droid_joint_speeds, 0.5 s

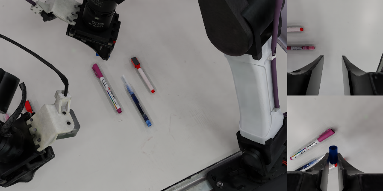R joints 24 114 89 -51 -10 -31, 371 -134 65, 16 25 -95, 82 -57 -1, 15. L joints -44 84 55 -47 14 44, 182 103 74, 0 -34 -94, -100 1 0, 35. Camera -116 13 703, 46 -23 -86, -45 -89 0

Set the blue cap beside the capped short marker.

[0.27, 0.04, -0.01, 0.01, -0.05, -0.18, 1.00, 0.00, 0.00, 0.00, 0.00, 0.00, 0.00, 0.59]
